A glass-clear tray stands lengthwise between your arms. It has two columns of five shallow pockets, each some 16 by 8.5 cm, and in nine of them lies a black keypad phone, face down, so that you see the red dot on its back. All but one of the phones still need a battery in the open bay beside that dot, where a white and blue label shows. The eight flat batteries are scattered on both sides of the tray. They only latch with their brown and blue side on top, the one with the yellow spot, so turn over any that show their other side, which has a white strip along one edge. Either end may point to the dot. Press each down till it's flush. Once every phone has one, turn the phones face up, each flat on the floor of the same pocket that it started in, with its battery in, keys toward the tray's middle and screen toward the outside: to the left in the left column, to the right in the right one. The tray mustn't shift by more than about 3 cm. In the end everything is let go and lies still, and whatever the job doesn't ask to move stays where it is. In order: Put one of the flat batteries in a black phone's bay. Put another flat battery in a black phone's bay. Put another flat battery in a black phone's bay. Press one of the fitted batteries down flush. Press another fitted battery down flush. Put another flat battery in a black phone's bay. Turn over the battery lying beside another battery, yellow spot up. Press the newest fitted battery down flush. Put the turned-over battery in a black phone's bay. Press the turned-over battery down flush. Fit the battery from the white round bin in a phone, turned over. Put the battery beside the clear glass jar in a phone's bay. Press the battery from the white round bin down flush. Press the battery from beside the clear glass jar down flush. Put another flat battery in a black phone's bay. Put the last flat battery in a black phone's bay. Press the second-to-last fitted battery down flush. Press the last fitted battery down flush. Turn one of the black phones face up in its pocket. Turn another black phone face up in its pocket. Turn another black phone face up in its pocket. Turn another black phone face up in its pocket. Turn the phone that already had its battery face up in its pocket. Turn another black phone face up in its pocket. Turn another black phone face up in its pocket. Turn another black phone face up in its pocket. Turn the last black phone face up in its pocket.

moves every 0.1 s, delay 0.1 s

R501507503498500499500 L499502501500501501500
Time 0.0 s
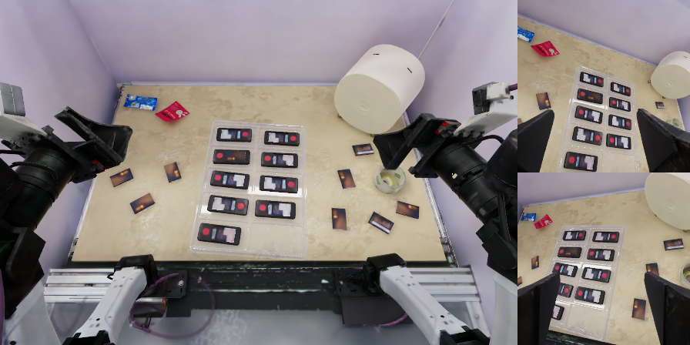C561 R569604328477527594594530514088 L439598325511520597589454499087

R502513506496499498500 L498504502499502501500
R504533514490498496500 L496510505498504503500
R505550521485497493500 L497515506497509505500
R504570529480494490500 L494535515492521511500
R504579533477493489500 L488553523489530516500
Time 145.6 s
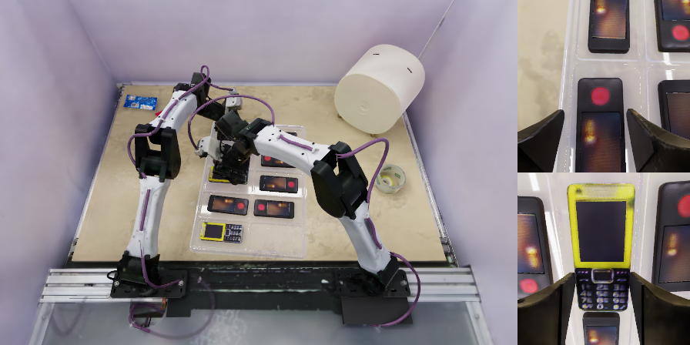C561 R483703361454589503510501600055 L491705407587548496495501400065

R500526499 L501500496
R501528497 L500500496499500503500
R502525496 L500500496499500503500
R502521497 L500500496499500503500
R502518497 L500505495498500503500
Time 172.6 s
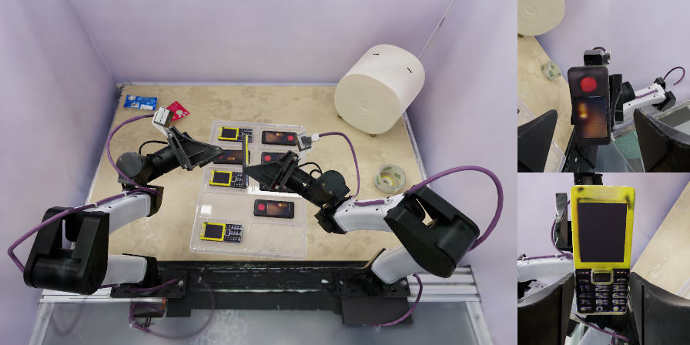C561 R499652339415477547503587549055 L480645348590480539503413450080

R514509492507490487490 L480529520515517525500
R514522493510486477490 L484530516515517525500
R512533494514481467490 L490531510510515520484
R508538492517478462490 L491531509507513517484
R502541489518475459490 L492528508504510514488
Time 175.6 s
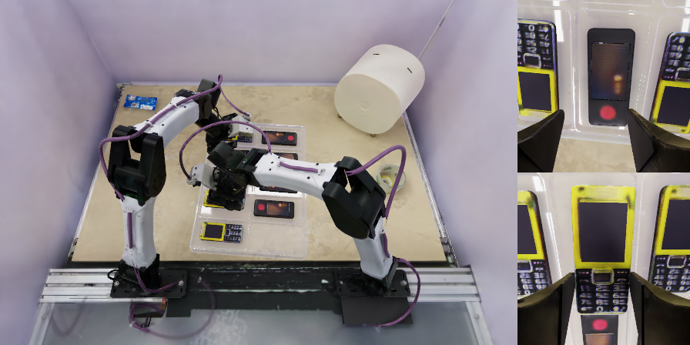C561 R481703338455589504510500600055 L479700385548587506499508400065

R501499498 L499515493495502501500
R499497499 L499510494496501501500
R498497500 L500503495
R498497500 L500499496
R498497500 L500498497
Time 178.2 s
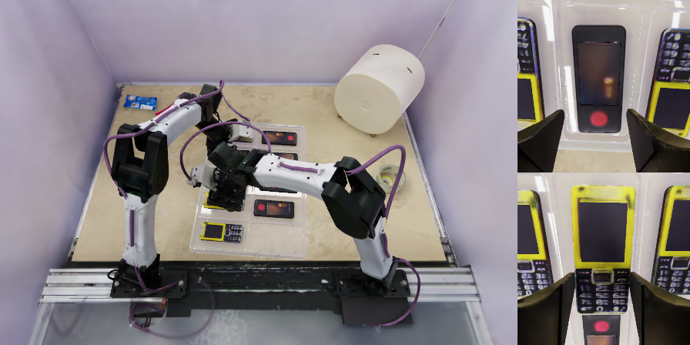C561 R480703338454589504509501600055 L478704382547588500497502400065

R501525500 L502507503
R501523500 L501508502
R501521500 L501509502
R501521499 L501513501497500501500
R502521499 L500516499497500501500
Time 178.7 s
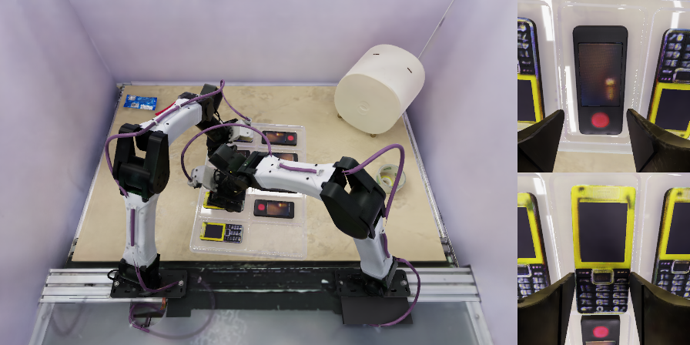C561 R480704338453588504509500600055 L479706383547588499497501400065

R502521499 L500513498497500501500
R503519498 L500510498
R503513498 L500506499
R501504500 L500503499
R501503500500500500514 L500502499
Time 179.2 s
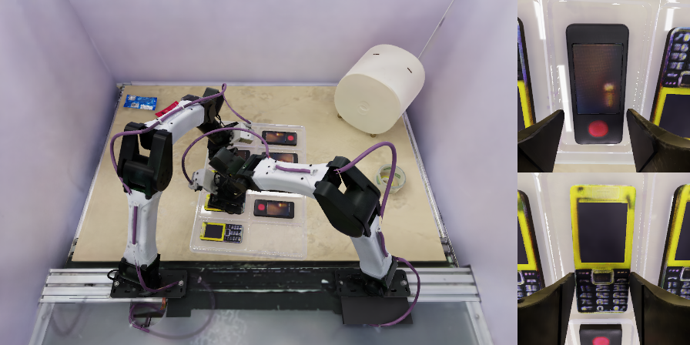C561 R480709338454589503509501600055 L478709382546589497497498400065

R501504499500499500511 L500502499
R501496499500499500510 L500502499
R501486499 L500502499
R501471499 L500502499
R501456499 L500502500
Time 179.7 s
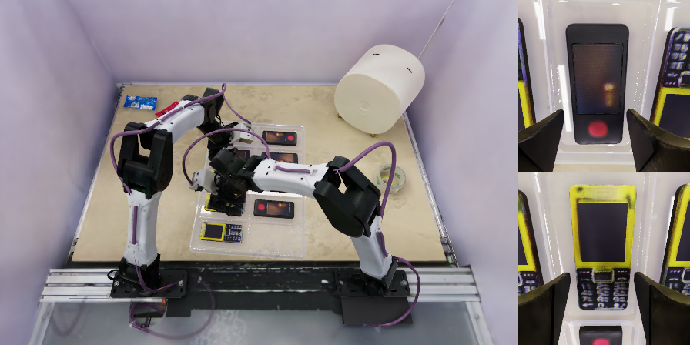C561 R481710338455589503509501600066 L478709382546589497497498400065

R506445502497502502500 L500502499
R513439503494504505500 L500502499
R532443505486509512500 L500503499499500500476
R548449509478515517500 L500503498499500500476
R560455513469521524500 L500494499499500500483
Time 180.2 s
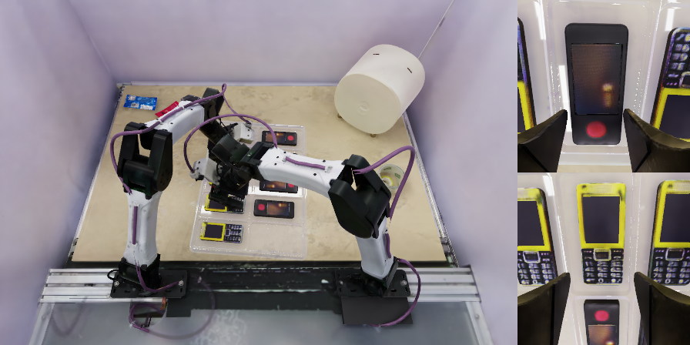C561 R486695341448586499515511598066 L479710382546589497497498400055

R563459512462523528500 L500485499499500501487
R553460509459523533522 L500471499499500501487
R543458507459523536522 L500456500500500500487
R531456505459522538516 L499448500503502498490
R525453506460522539500 L498446497506503497490
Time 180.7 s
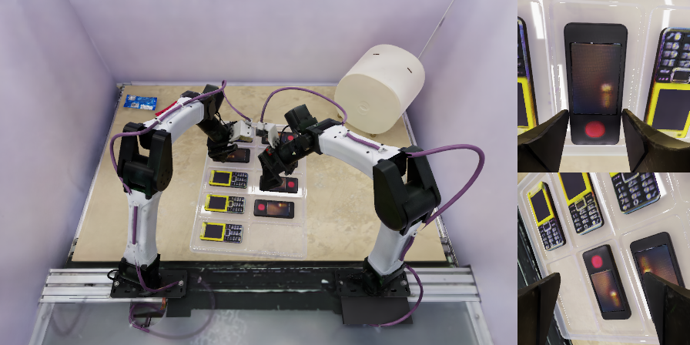C561 R513689351421561490538561570087 L479704383546589496497497400055

R516452507463521538500 L494448489515508491490
R512453509465520536500 L492446486525513485490
R505455510471516532500 L495444481537519478490
R502455512477513528500 L499442490547523472490
R499457513483511525500 L509444497554525469490
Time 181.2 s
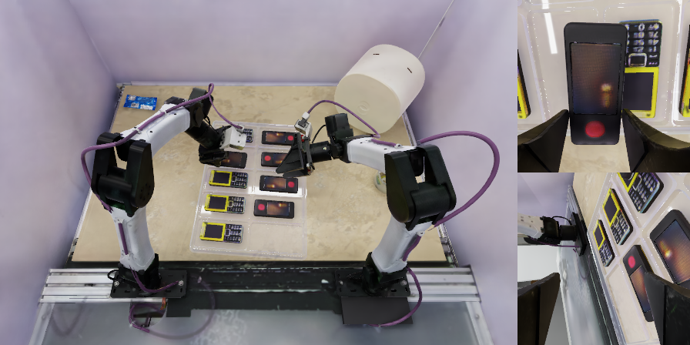C561 R520684354403526500525594522087 L474695370557582503484515402055

R500459513486510522500 L519446500557527468490
R499464513487510519500 L530447499559528467490
R498470513487509517500 L537445498559529467490
R495476508490507514500 L542443497558528468490
R492479505493506511500 L544441497558526468490
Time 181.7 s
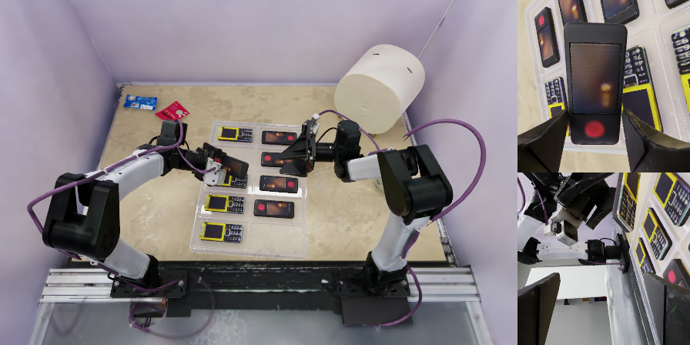C561 R520677358401506509506600500087 L481690361585550517475567430055

R490482502497505507500 L545441496555524470490
R488485500499505505500 L546442493552522472490
R488491499500503503500 L545447493546520475490
R490494500500503501500 L541455491540517478490
R494495503501503501500 L531459493533512482490
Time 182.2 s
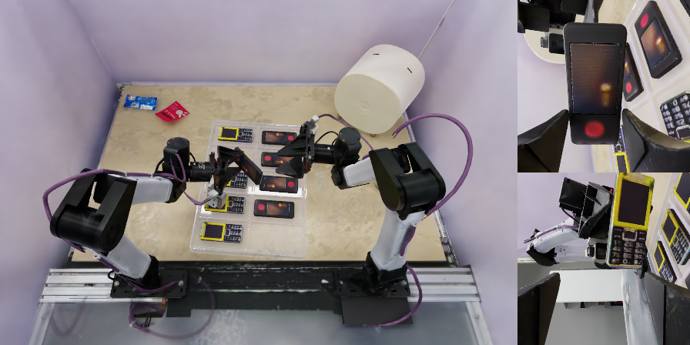C561 R517673356401500511500600497087 L498682357599514507488597477055

R496496504500504500500 L521461496527508485490
R496496504500503500500 L510464500520504489490
R496497503 L503472502513501492490
R496496503 L501479503508500495490
R497496503 L500484504505499496490
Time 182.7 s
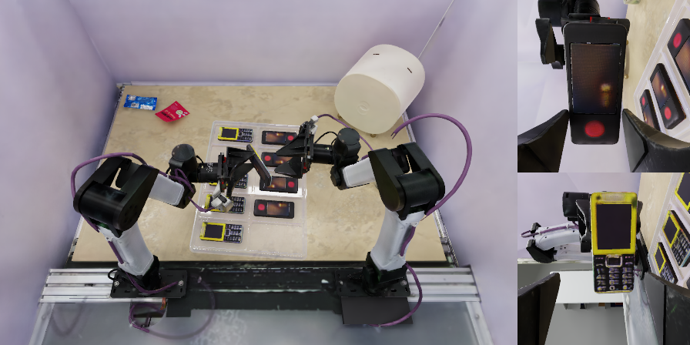C561 R517673357401500512500600497087 L502675356600503502497600494055

R497496503 L500488505504498497490
R498496502 L500490505503498498490
R499496502 L500492505502498498490
R500496501 L500495505
R500496500 L500495505
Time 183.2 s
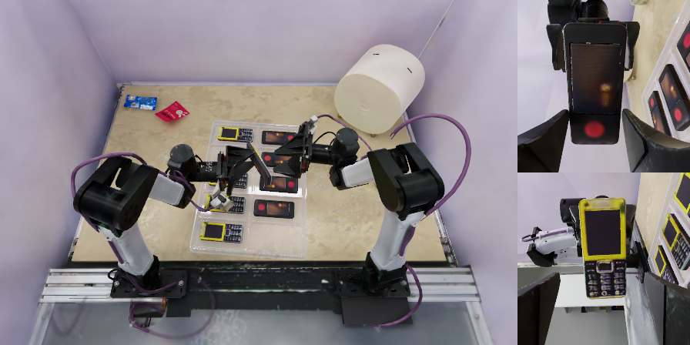C561 R516673357401501514500600496087 L502673356600501501499600497055

R500497500 L500497504
L500498504
L500499504
L500499503
L500499503
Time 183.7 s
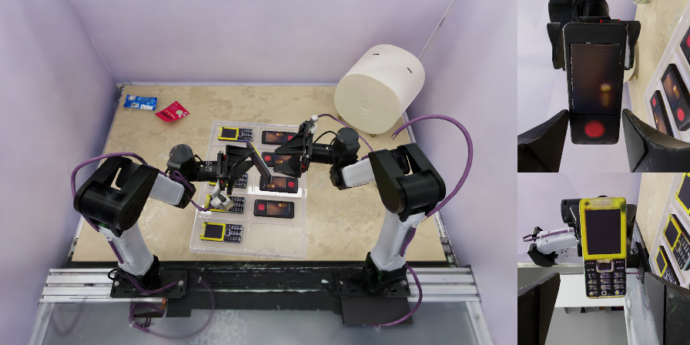C561 R516673357401501514500600497087 L502673356600501502499600497055

L500499502
hold
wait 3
R496500497502501501500
R492501495503502502500
R487501492504503502500
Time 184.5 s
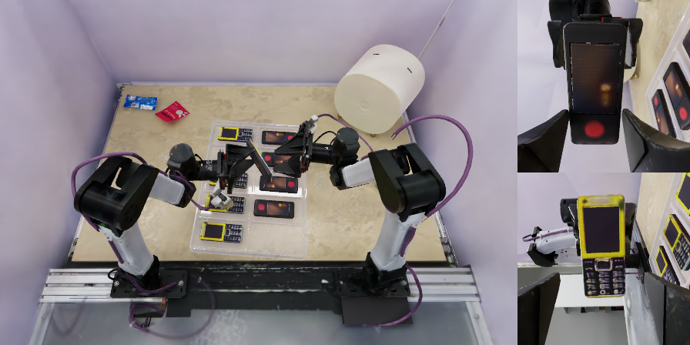C561 R515672357401500514500600498087 L502672357600501502499600497055

R485503490503503502500
R486505490502503501500
R487504492501503500500
R491504495501503500500
R493503496501503500500
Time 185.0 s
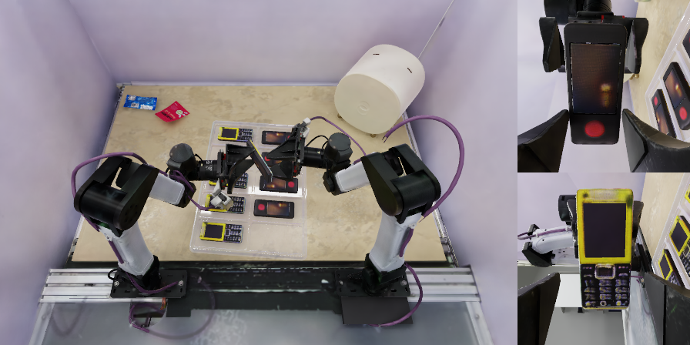C561 R509672353401499514499600500087 L502672357600501502499600497055

R497503497501503500500
R499503498
R500503498
R501502498
R501502497
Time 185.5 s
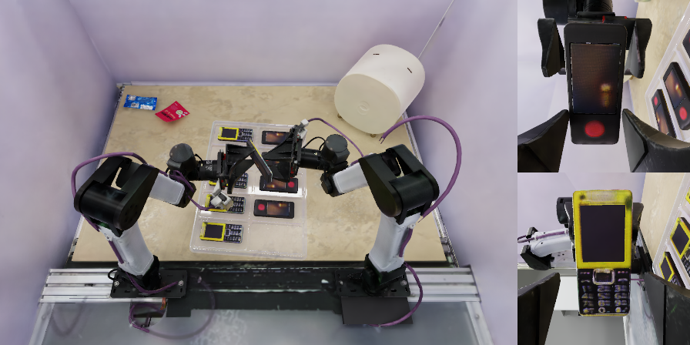C561 R508672353401499516499600499087 L502672357600501502499600497055

R501502497
R501501497
hold
hold
hold
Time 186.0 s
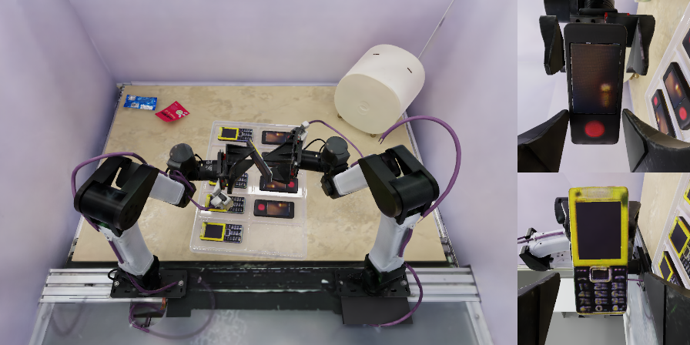C561 R508673353401499517499600499087 L502672357600501502499600497055

hold
hold
hold
hold
R500502500499500500460 L500501500
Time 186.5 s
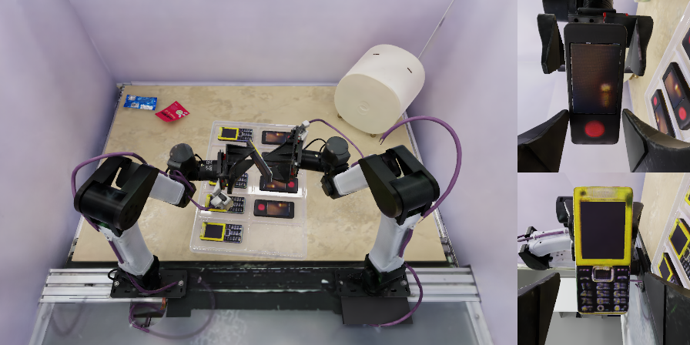C561 R508673353401499517499600501087 L502673357600501502499600497055

R500503500499500500460
R500503500499500500465 L500502500
R500503500499500500487 L500503499
R500504500499500500488 L500504500
R500504500499500500488 L500504500
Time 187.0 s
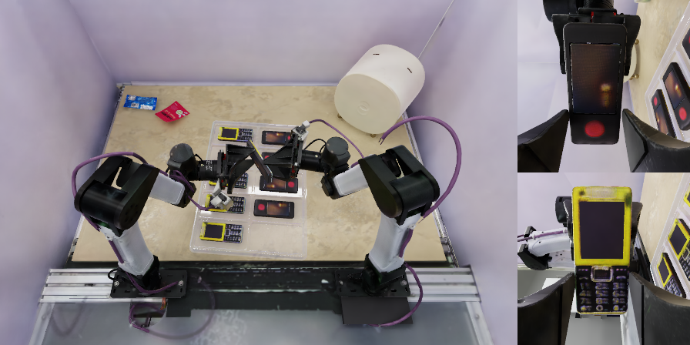C561 R508673353401499517499600501055 L502673357600501502499600497055

R500505501 L500505500500499501527
R499505501 L500505500500499501527
R502505503 L495505498499499501523
R506505504 L491505495
R511505507 L484506490
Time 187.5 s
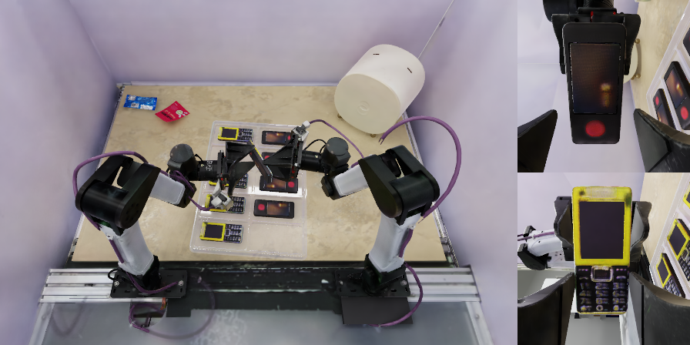C561 R508673352402499517499600502055 L502673357600500502500600499080

R516505510 L479506485
R515506512501498499490 L478498479498501500500
R514507514503496497490 L482486474499503498500
R503508515509492493490 L495469465498508497500
R494509516513489490490 L504460458493511496500
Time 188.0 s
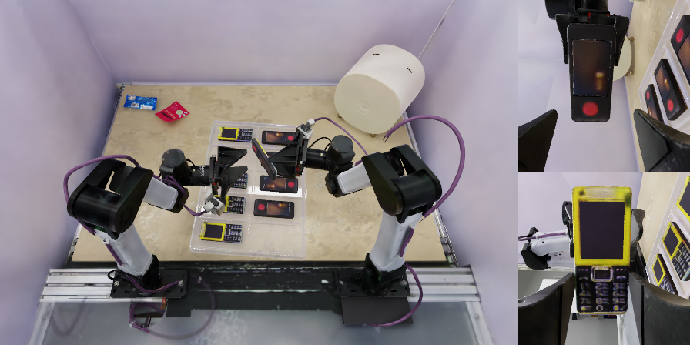C561 R512673356401499517501600506055 L496672352600501503500600497080

R489514516517487486490 L513452448487514495500
R487517515518486483490 L519452439481516495500
R486520513519485481490 L523462437477517497506
R484521509519483481490 L522470443475516498506
R483524506521481479490 L519485461476512501505
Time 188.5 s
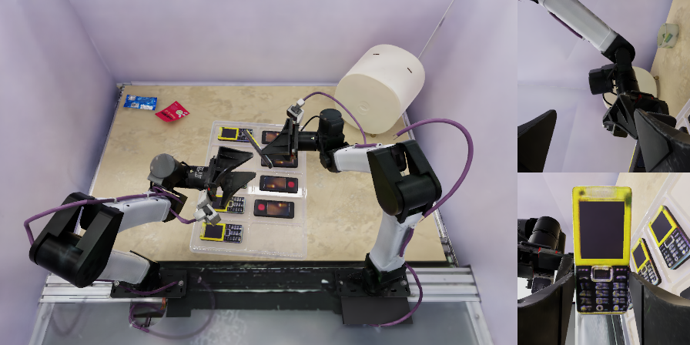C561 R506674366401514507516592536055 L504648332598491482508599492086

R484529507522481478490 L517495476478507502500
R483538510524480474490 L515502493483502502500
R483544511526480471490 L514501501488499502500
R483545512528478469490 L510500506492498501500
R484545512530478468490 L508502508493497501500
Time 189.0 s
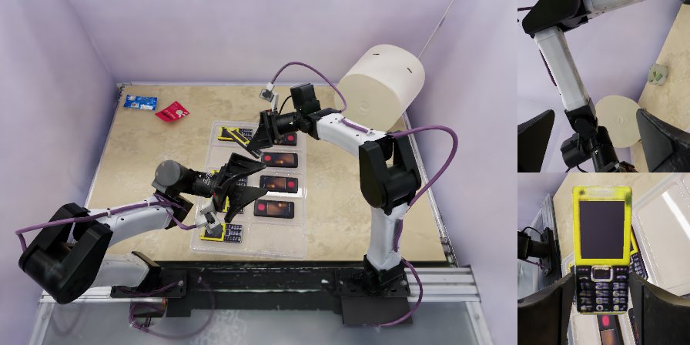C561 R495679374409541498526563573055 L509646324596489475506597478086

R486544513531477468490 L505505507494497502500
R488544514532478467490 L503505505494498502500
R491544514530480469490 L502503503495498501500
R493543515528482471490 L502502503496498501500
R499540511520486477490 L502502503496498501500
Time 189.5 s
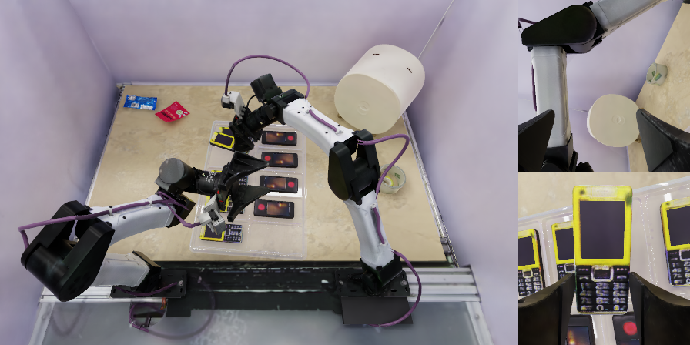C561 R485689381429570502518516597055 L510647326597489477505597476086

R502537510514490482490 L501502502496499501500
R507531506506494489490
R507525505502497493490
R504518502499499497490
R502516500
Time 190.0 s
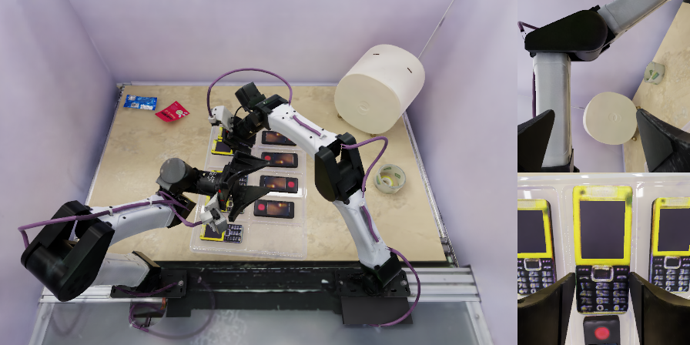C561 R485698384440580507510499599055 L511648326597489478504596473086

R501515499497500499490
R501515498496500500490
R500514498496500500490
R500514498496500500490
R500512498496500500490
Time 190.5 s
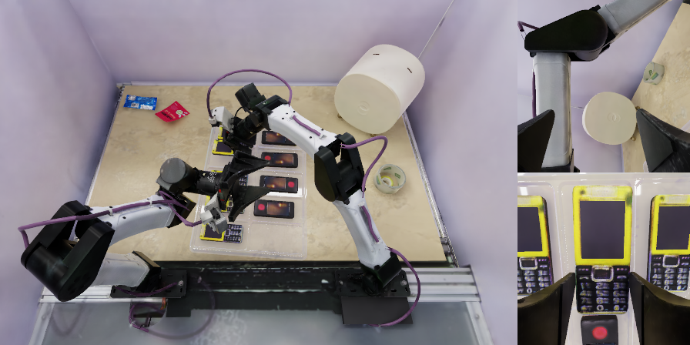C561 R485699384440580507510499599055 L511648326597489478504596472086

R500512498496500500490
R500511498496500500490
R500507498
hold
R499495500
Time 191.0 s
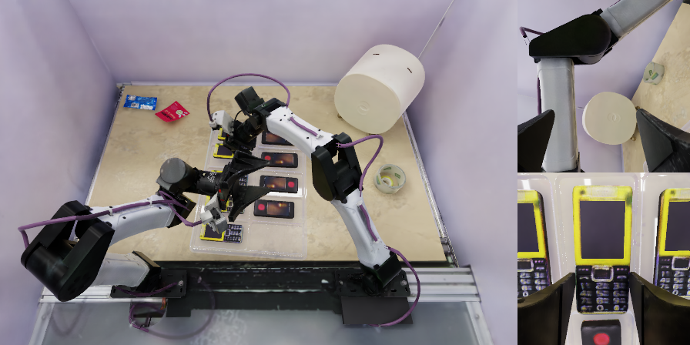C561 R486703384442581505510501599055 L511648326597489478504596472086

R498494500
R498494499
R498495499
R499496500
R500497500
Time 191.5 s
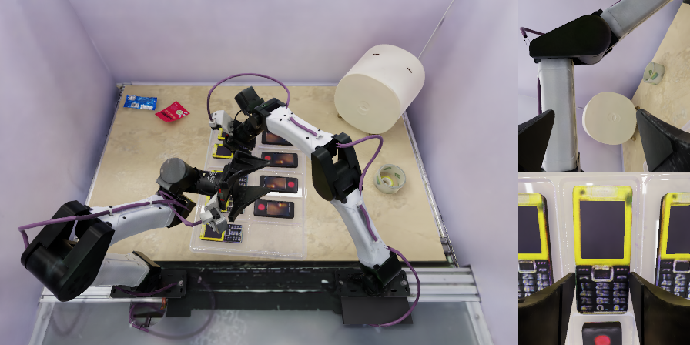C561 R485702383440580504509502600055 L511648326597489478504596472086

R500497500
hold
hold
hold
hold
